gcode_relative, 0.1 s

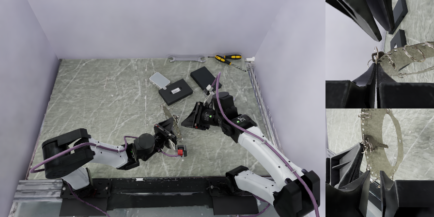R 219 -105 184, 45 67 -59, 15 -71 -69, 15. L 233 -50 173, 66 -75 -8, -27 -15 -95, 1. Camera -178 11 957, 52 -3 -86, -2 -100 2

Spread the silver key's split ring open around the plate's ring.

T1 G91 G1 X-0.1 Y0.4 Z-1.4 A3.2 B0.3 C-2.3 S16.5
T2 G91 G1 X0.0 Y0.0 Z0.0 A0.0 B0.0 C0.0 S0.0
